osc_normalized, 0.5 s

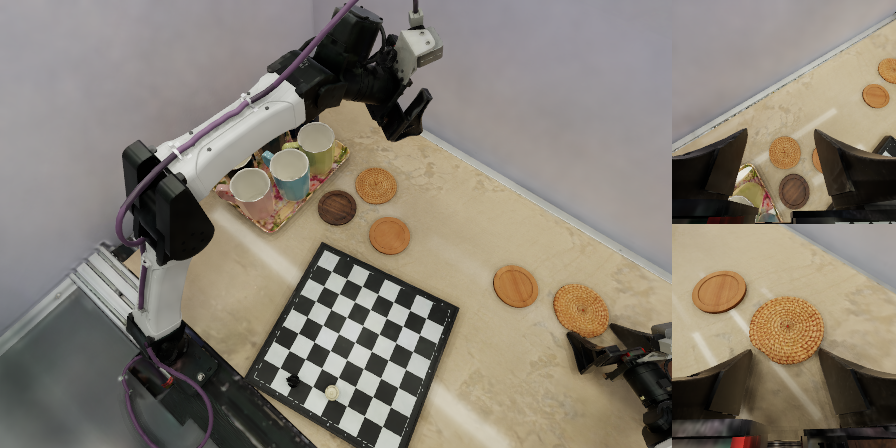R 540 -331 19, 62 72 -32, 76 -65 -1, 88. L 588 190 248, 74 -48 -47, -54 -84 0, 88. Camera 142 -1 762, 32 27 -91, 62 -78 -1

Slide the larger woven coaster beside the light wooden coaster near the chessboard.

[0.253, 0.073, -0.004, 0.000, -0.003, 0.035, -1.00, -0.002, -0.001, -0.007, 0.000, 0.004, 0.000, -1.00]
